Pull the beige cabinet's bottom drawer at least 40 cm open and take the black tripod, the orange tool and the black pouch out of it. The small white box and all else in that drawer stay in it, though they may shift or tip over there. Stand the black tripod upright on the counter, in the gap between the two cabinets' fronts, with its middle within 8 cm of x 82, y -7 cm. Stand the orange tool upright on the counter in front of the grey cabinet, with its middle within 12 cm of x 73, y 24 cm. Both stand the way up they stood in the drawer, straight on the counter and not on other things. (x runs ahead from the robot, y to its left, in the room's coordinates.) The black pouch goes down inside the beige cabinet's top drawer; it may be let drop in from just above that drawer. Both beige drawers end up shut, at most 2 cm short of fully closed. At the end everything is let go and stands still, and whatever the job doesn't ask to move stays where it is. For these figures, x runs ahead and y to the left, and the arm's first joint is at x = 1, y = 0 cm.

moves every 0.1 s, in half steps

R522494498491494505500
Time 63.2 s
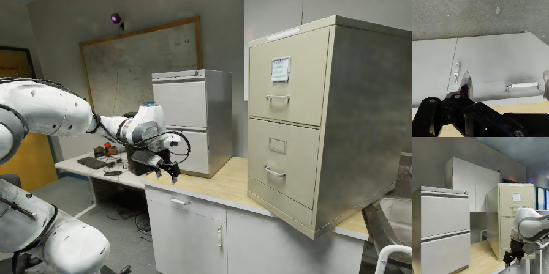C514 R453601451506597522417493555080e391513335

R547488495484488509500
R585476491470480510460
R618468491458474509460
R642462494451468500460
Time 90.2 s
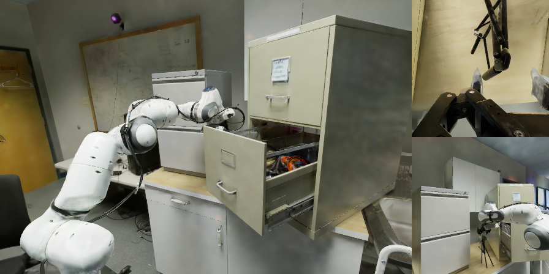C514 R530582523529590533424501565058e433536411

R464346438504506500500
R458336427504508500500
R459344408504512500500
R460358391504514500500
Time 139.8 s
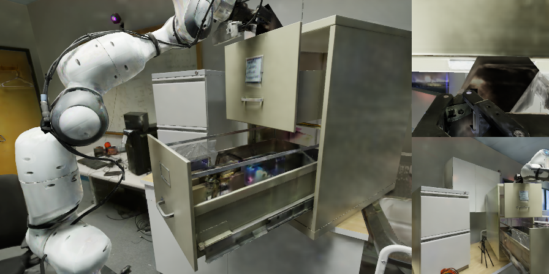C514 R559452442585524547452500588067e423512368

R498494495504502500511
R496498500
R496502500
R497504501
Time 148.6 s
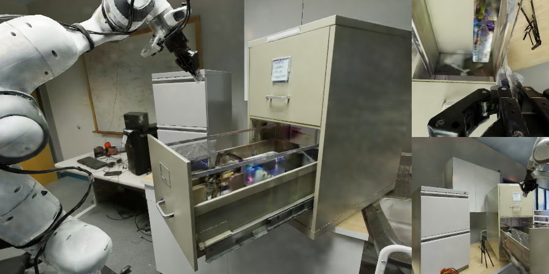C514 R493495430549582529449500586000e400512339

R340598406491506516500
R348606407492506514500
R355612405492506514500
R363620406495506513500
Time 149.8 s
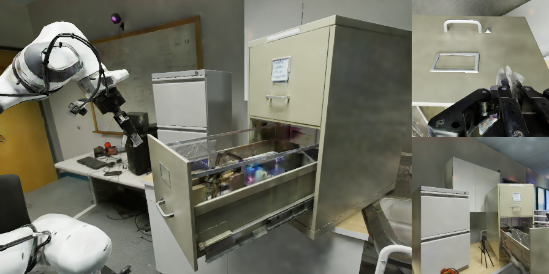C514 R445542401540590518453503588000e374542300

R529554531504500510500
R536534534505500509500
R537518532505500509500
R534504529506500507500
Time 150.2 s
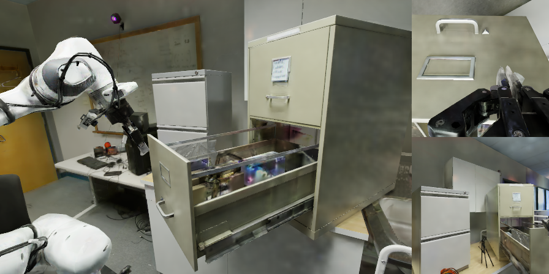C514 R448549405539590518453502588000e374542300

R533496524506498507500
R534492522505498504500
R535490520
R538490519
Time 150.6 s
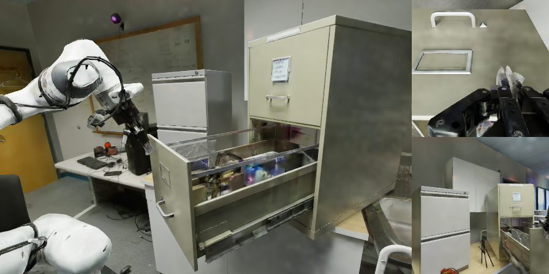C514 R452550407539590519453501588000e374540301

R538490519503498503500
R543488522
R553488528504498500500
R577488539
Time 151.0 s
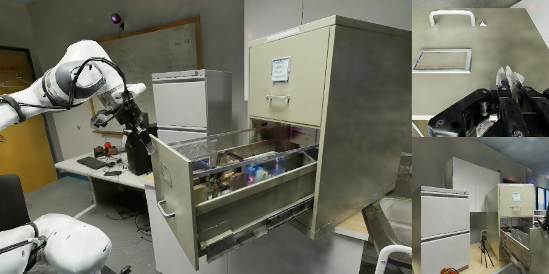C514 R453550408539590520454501589000e375539302

R596486551506498496500
R623486564507498494500
R642486576507498492500
R658486585508496490500
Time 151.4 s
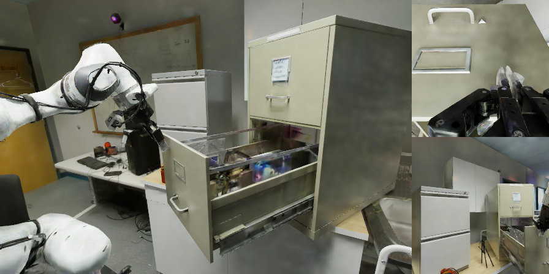C514 R465550414542588522454500589000e378534306

R667486588506496490500
R670484592506496490500
R670484592506498490500
R672484592506498490500
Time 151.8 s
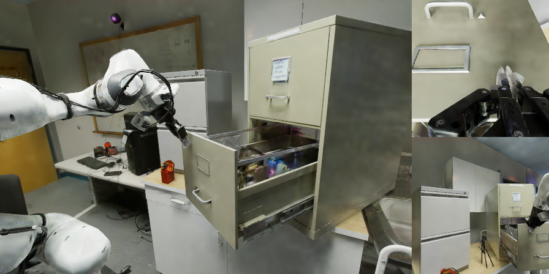C514 R483551425547584526453499588000e384525315

R673482591506498490500
R675482589506498490500
R677480590505498487500
R679480591505500487500
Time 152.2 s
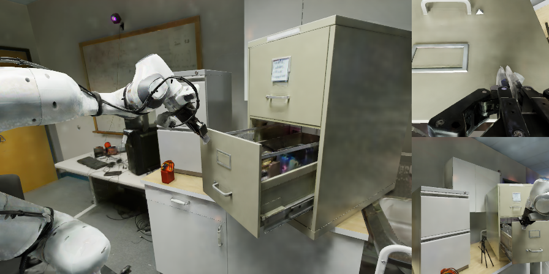C514 R502551435551581529453498588000e392517327

R679480591506500485500
R682480590506500485500
R683480591506500485500
R685480591506500485500
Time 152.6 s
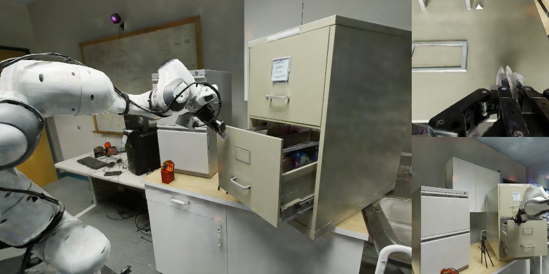C514 R521551446556577531453499588000e402511341

R685478591506500485500
R680478589507498483500
R676478588507498483500
R658478578506500485500
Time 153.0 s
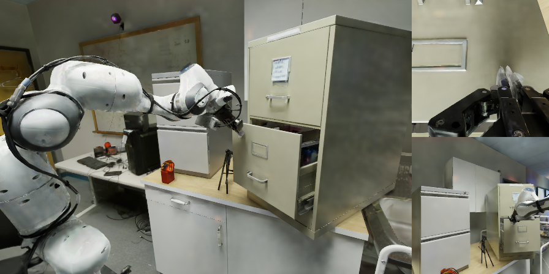C514 R539551456559573533453498588000e412510355

R644478571505500487500
R620478556503500488500
R600476546503500488500
R584476538502500490500
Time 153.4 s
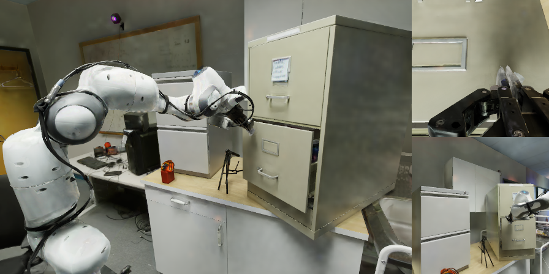C514 R551551462562571534453499588000e419511366

R574476532504498491500
R568478529503498493500
R567478527504498491500
R569478527502500490500
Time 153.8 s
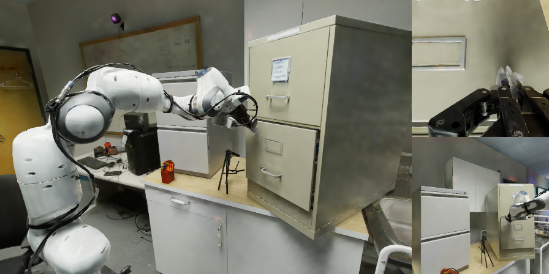C514 R555551465562570535453498588000e421512370

R569478527502500490500
R571478528502500490500
R571478528504498491500
R565478526504498491500
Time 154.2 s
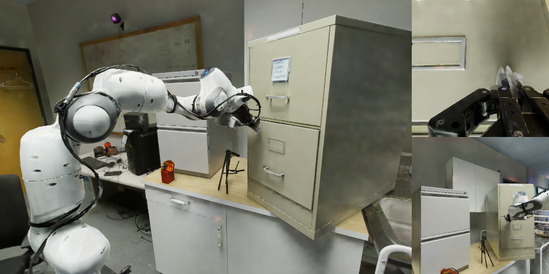C514 R558551466563570535453498588000e423513373

R556478520502498490500
R549478517502500490500
R544478513501500492500
R542478513501500492500
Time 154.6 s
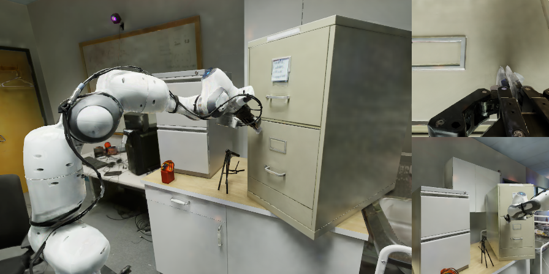C514 R560551467563569535453498588000e424513374

R542478513501500492500
R542478513501500492500
R542478513501500492500
R542478513501500492500
R542478513501500492500
R525474503501500492500
R505470493501500492500
R472462474501500492500
R438454456503500493500
R407452437503500497540
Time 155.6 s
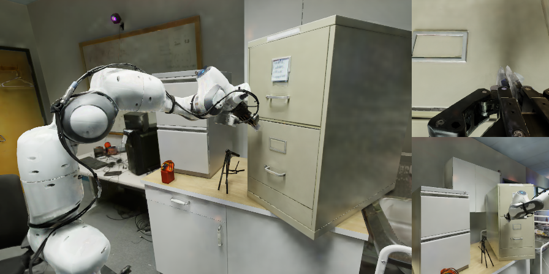C514 R556547465566567535453501588002e421512369

R385452426504500501540
R380452422505500504540
R379458419502502505540
R400466428500502506540
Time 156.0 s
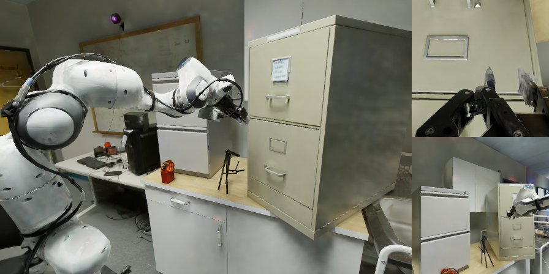C514 R540538458567565537451500587034e411510354

R420476436500504506540
R455490452500504506540
R482500465498506506534
R500506474498506506525
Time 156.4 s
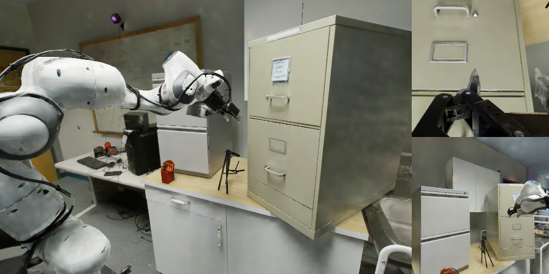C514 R531535453566565538450499587068e405510346

R508508480498506506516
R512506481498506506508
R512504481499506504500
R513500484499506504500
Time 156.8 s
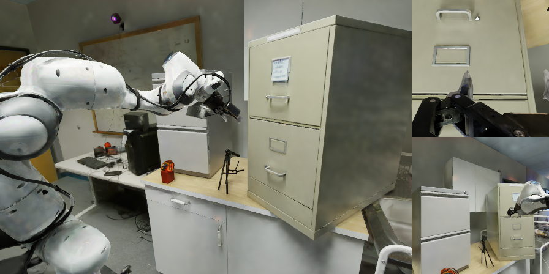C514 R531536452566566537452499587080e405510345

R509498488
R506496496
R504494501
R503494503
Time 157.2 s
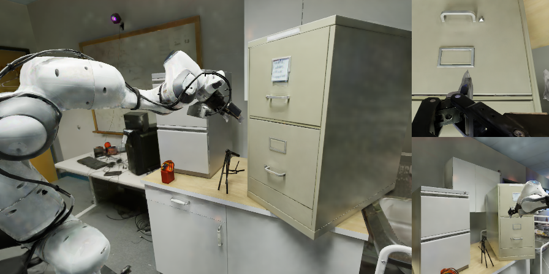C514 R532536450566567535453499588080e405510345

R502498505
R502500505
R502502505
R502502505
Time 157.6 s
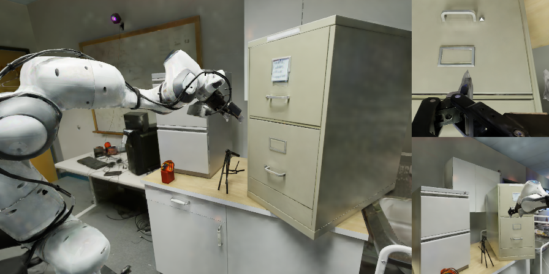C514 R532536450566567535453500588080e405510346

R500502504
R500500504
hold
hold
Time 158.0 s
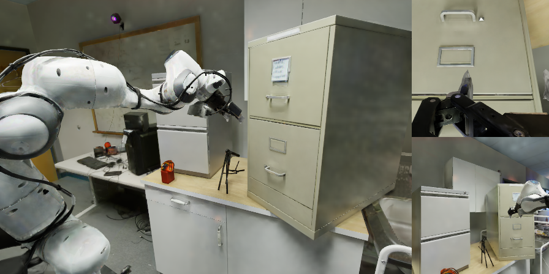C514 R532536451566567535453499588080e405510346

hold
hold
hold
hold
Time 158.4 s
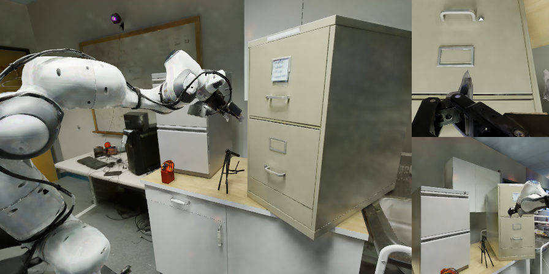C514 R532536451566567535453499588080e405510346

hold
hold
hold
hold
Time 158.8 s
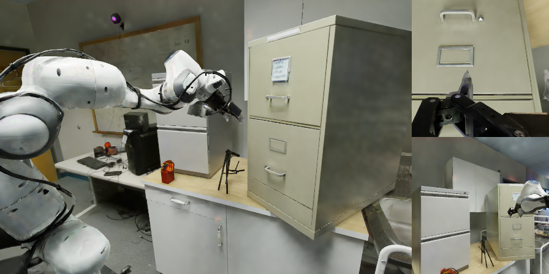C514 R532536451566567535453499588080e405510346

hold
hold
hold
hold
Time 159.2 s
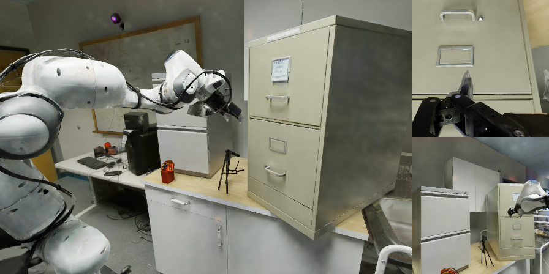C514 R532536451566567535453499588080e405510346

done
